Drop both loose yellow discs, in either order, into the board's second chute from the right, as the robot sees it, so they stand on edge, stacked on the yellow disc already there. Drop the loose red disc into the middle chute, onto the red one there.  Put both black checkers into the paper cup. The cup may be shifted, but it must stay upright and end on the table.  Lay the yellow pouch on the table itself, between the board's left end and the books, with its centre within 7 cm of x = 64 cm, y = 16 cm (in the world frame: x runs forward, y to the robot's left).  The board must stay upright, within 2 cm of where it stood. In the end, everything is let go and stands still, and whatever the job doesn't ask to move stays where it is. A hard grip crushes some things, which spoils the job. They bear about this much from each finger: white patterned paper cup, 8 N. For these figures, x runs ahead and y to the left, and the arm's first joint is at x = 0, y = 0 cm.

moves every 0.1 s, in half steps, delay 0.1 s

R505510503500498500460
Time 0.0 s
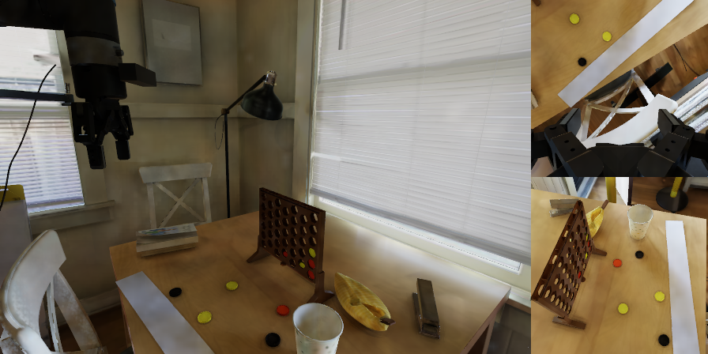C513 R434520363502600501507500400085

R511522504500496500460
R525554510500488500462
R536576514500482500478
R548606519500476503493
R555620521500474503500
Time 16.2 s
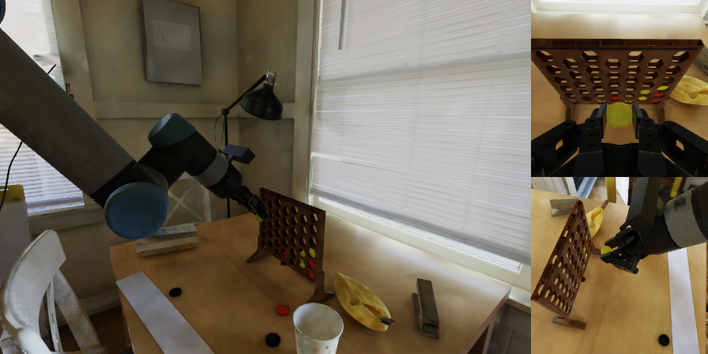C513 R502555401560566545560500420028

R567454474546500437490
R572478486544500441490
R577484497541500446490
R579496519531500460490
R576500533524500469490
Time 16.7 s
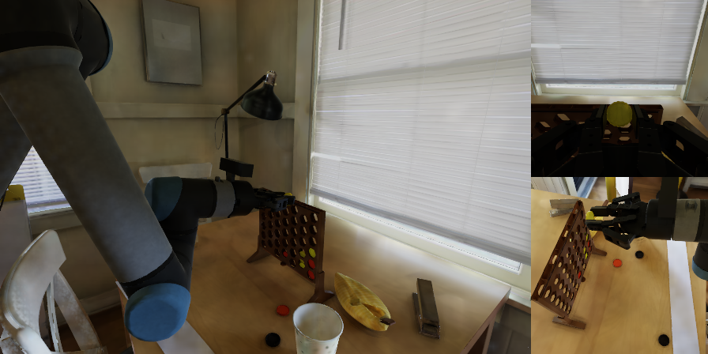C513 R520545398580510560560500420028

R557502533511500482490
R537502524506500489490
R516502510
R507504505
hold
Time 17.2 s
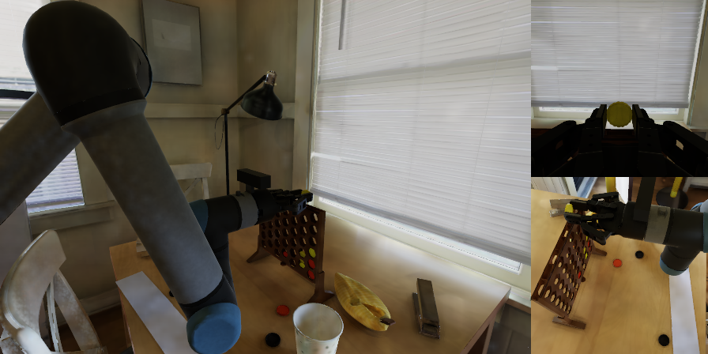C513 R528545403580500560560500420028

hold
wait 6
R500502500
hold
R500504500
R500504500
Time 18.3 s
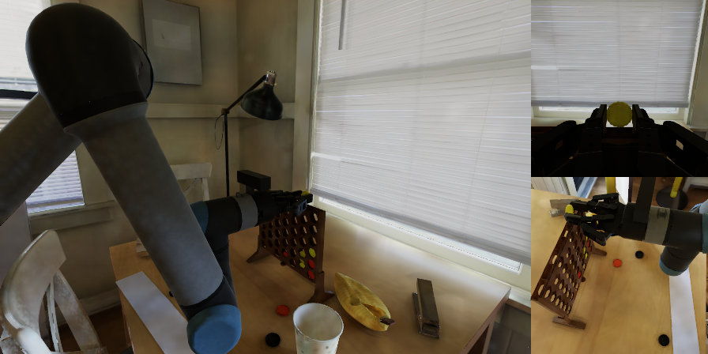C513 R528546403580500560560499420028

R500506500501502502490
R500506500
R500506500
R500506500
R500506500
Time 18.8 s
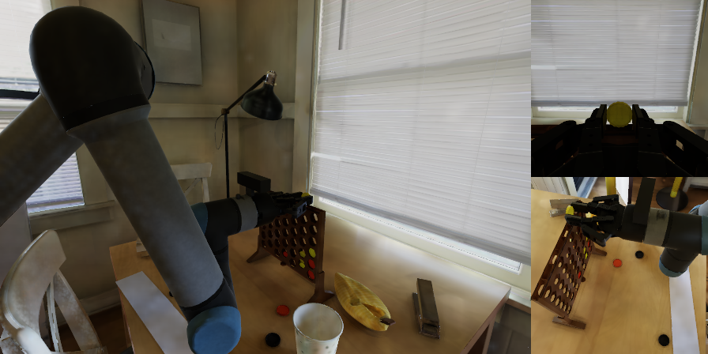C513 R528547403581500559559500419028

R500506500
R500506500
R500506500
R500506500
R500506500
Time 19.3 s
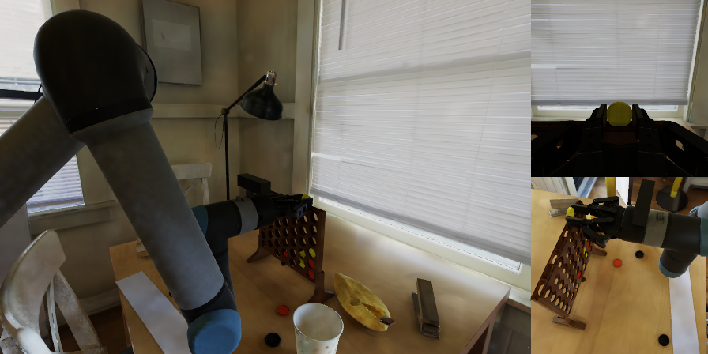C513 R528549403581500559559500419028

R500504500
R500502500500500500516
R500500500500500500516
R498500501500500500516
R498500501500500500508
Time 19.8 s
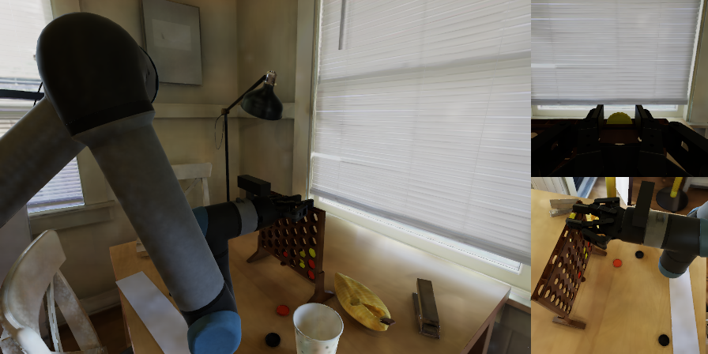C513 R528549403581500559559500419040

hold
hold
hold
hold
R491498492497498503500
R480496486494498505500
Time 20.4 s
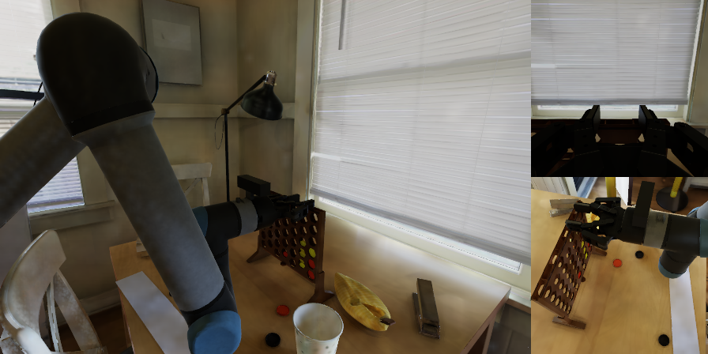C513 R527549403581500559559500419044

R458498467486502517500
R444502453479508528500
R446526444474524543500
R459546446471536549500
R466566445470546557500
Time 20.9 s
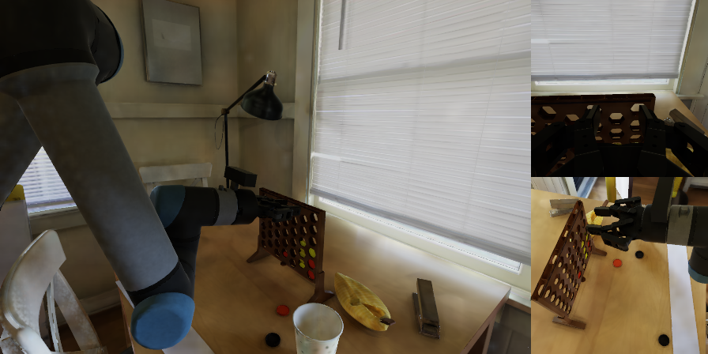C513 R517554393583530547549501413044

R465570443471548562500
R465574443478550566500
R464574446482550565500
R475572456489550567500
R484570466493550569500
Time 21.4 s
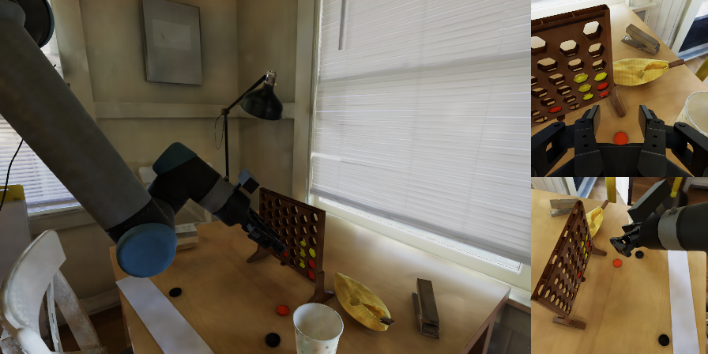C513 R509572381565575508512500401044

R503568485500552571500
R511570498505552570500
R526570512512550566500
R530570516515548564500
R529574515516538549500
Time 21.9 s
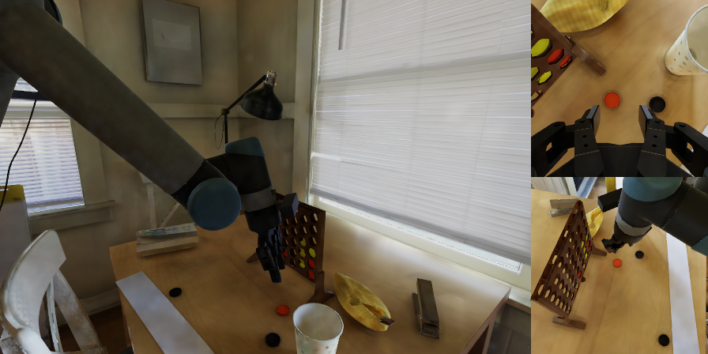C513 R512587380522598495475501403044

R520582511513528536500
R508570503507514518500
R503552500502506509500
R499524498
R499510498
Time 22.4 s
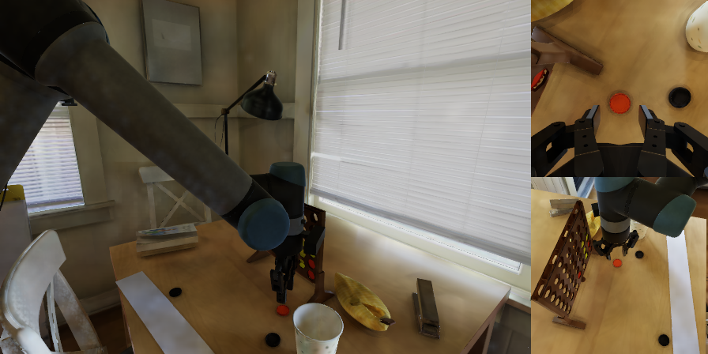C513 R515601382500600500460501408044

hold
hold
R502512499
R502524499
R502538499
R500544497
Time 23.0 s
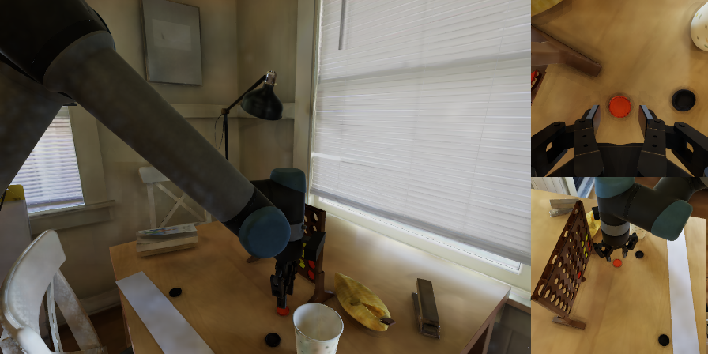C513 R515605382500600500460500408044

R499538498
R499530498
R499514498
R499508498
hold
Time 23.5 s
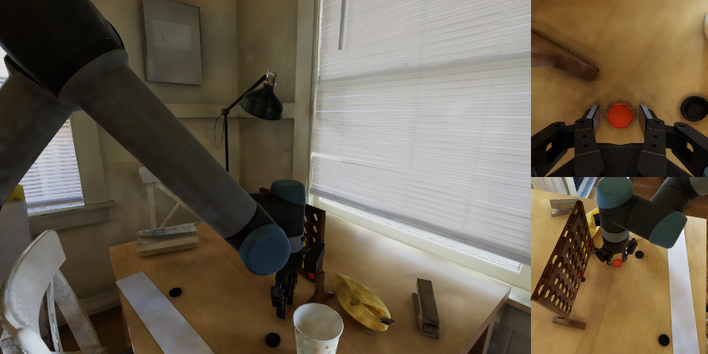C513 R515611382500600500460500408044

hold
hold
R499502498500500500460
R499502498500500500460
R499502498500500500460
R499500498500500500472
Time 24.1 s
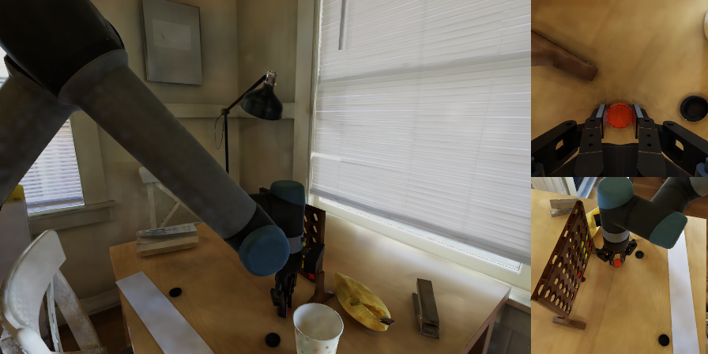C513 R515611382500600500460500408028

R499486498500500500472
R500472500500500500472
R496440498499498496490
R493418495497498490490
R477402480488494471490
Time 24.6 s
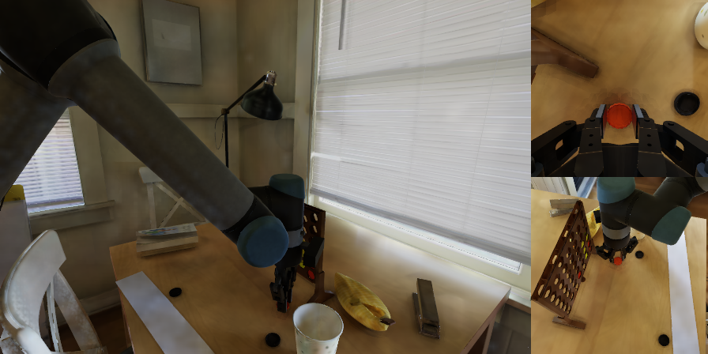C513 R514605382502600500460501408028

R467404468481492453490
R456402467476484436490
R459396474476478429490
R468398506480466428490
R482402531482456431490
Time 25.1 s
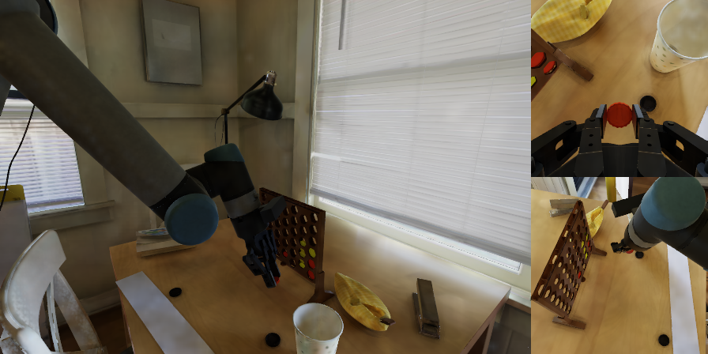C513 R507584376543590488471501404028

R495410562489446435490
R500414571495442439490
R503420580502440441490
R501422581507440441490
R500422582513442441490
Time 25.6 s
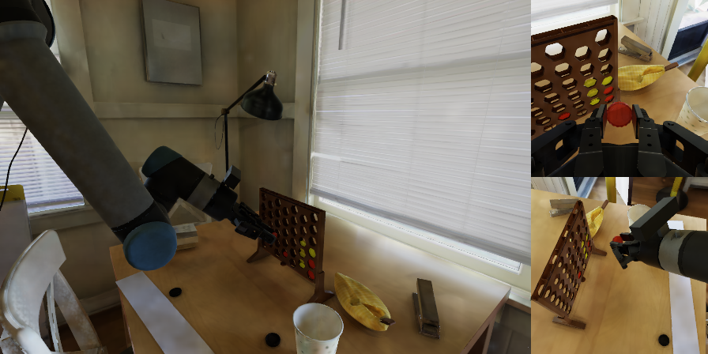C513 R506564390582556512514501401028

R498424581517442443490
R507430579521446448490
R515436579524448451490
R541456575523466462490
R557476569519480470490
